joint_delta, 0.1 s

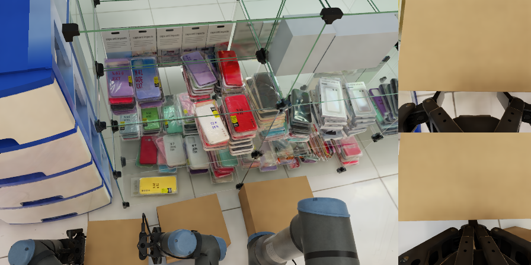R joints -13 -85 -144 -18 83 -11, 256 32 86, 20 34 -92, 98 -12 17, 1. L joints -50 -58 -151 -71 68 140, 284 266 78, 12 -39 -91, -98 12 -18, 88. Camera 16 5 1319, 49 -18 -86, -20 -98 9

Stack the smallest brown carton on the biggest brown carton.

R499572540395503497499 L499550556392498498500
